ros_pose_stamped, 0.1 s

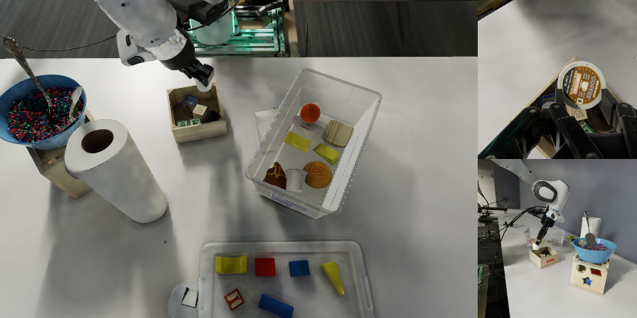R 403 1 126, -32 21 -93, 54 84 0, 42. Camera 918 110 670, -48 -2 -88, -1 100 -1
pose: {position: {x: 0.4030, y: 0.0012, z: 0.1258}, orientation: {x: -0.276, y: -0.942, z: -0.056, w: 0.184}}
gripper: {position: 0.0424}

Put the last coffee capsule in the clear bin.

pose: {position: {x: 0.4066, y: 0.0004, z: 0.1267}, orientation: {x: -0.276, y: -0.940, z: -0.057, w: 0.190}}
gripper: {position: 0.0025}
